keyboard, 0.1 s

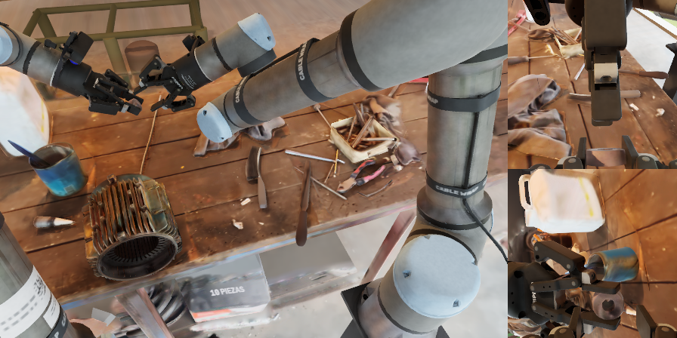R -252 453 635, -86 50 -4, 50 87 2, 53. L -279 471 633, 82 57 4, 4 0 -100, 35. Camera 715, 0 74 67, 100 0 0

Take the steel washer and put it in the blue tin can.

R> d1 r1 x1 L> x34
